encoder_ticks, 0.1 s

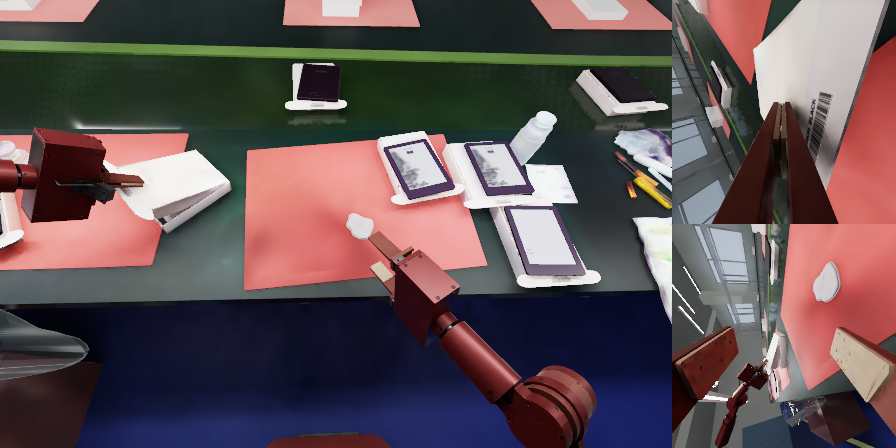R joints 131 -94 -102 -109 25 41 62, 597 -93 107, 83 48 -28, -24 -14 -96, 74. L joints -47 34 32 -85 49 -24 -44, 761 363 106, 50 -50 -71, -50 51 -71, 0. Base. Head 0 60. Camera 402 -2 560, 50 -4 -87, -3 -100 3
3540,983,888,810,2333,2519,2755,74,1516,2432,2415,1083,2609,1771,1544,0,0,0,2048,2048,2733

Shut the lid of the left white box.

3540,983,888,810,2333,2519,2755,74,1539,2430,2407,1086,2601,1780,1565,0,0,0,2048,2048,2731
